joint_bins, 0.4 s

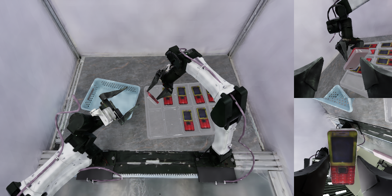R joints 30 113 110 -74 -44 57, 270 7 240, -20 68 -70, -45 -70 -55, 55. L joints -37 29 23 25 23 21, 187 105 336, 47 -82 32, -69 -57 -45, 80. Camera -111 18 857, 50 3 -87, 1 -100 -3

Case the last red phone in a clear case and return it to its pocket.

139 140 130 147 183 109 113 141 128 154 70 113 117 232
